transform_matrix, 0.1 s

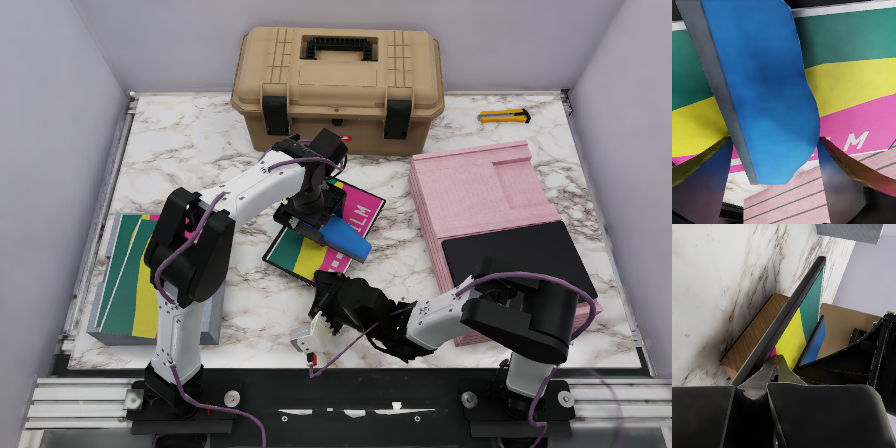R 222 60 61, 49 74 -46, 26 38 89, 0. L 334 44 72, 13 -4 -99, 86 -49 13, 66. Camera -156 25 960, 49 0 -87, 0 -100 0
right matrix: -0.834 0.258 0.488 0.222 0.552 0.377 0.744 0.060 0.008 0.889 -0.457 0.061; gripper: 0.000
left matrix: 0.489 0.863 0.127 0.334 0.872 -0.489 -0.039 0.044 0.028 0.130 -0.991 0.072; gripper: 0.066

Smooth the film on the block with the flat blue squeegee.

right matrix: -0.831 0.270 0.487 0.222 0.557 0.395 0.731 0.058 0.005 0.878 -0.478 0.058
left matrix: 0.456 0.868 0.196 0.386 0.889 -0.453 -0.065 0.021 0.032 0.204 -0.978 0.063; gripper: 0.048
